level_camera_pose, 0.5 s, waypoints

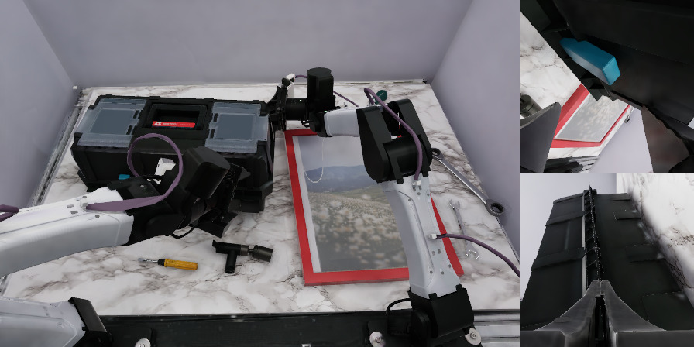R -25 602 628, -98 12 15, 11 99 -4, 0. L -55 565 370, 23 69 69, 30 -72 62, 85. Camera 707, 0 80 60, 100 1 0
R494651407402512515511599496000 L486641342523569569530428562085

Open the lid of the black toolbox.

R490651399401510500510599492000 L486636349521563575522422559085
